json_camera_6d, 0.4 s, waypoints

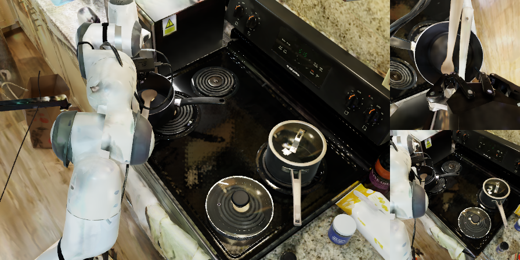R -220 -150 1469, -3 65 76, -98 14 -16, 52. Camera 1181, 0 -62 -78
{"arm": {"position": [-0.220, -0.150, 1.469], "rotation": [0.205, 0.751, -0.628, -0.978, 0.137, -0.156], "gripper": 0.052}}

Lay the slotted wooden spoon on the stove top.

{"arm": {"position": [-0.216, -0.153, 1.482], "rotation": [0.172, 0.769, -0.616, -0.985, 0.134, -0.108], "gripper": 0.053}}
